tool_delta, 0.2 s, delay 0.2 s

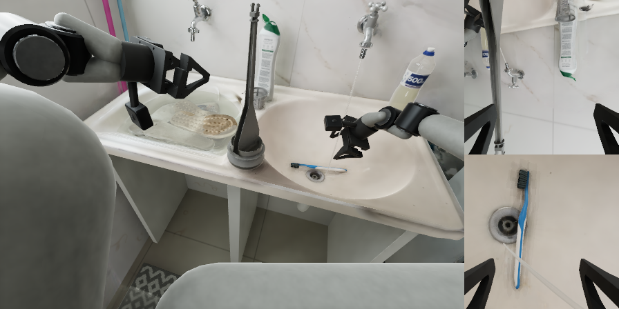R 326 511 532, -35 90 26, 9 -24 97, 79. L -85 197 419, 63 42 65, -72 1 69, 89. Base. Camera 457, -1 72 70, 100 1 0

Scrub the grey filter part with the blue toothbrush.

R487484518501504509501 L500500500500500500500 B500500500
